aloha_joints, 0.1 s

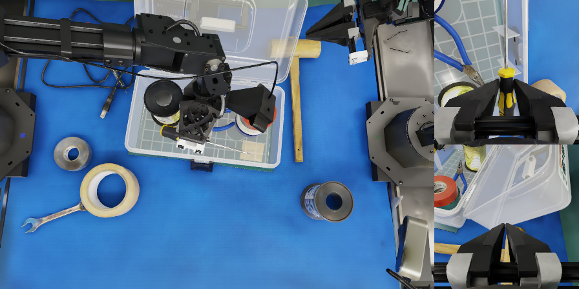R joints -72 -4 56 85 63 -144, 197 -213 134, -8 91 -42, 99 13 9, 0. L joints 7 28 -9 -19 79 25, -11 19 98, -37 11 -92, -90 19 38, 17. Camera -136 3 669, 19 -5 -98, 1 -100 5
[0.128, 0.486, -0.151, -0.337, 1.381, 0.438, 0.26, -1.248, -0.064, 0.977, 1.479, 1.099, -2.515, 0.00]

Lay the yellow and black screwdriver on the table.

[0.135, 0.457, -0.166, -0.340, 1.387, 0.430, 0.00, -1.248, -0.064, 0.977, 1.479, 1.099, -2.515, 0.00]
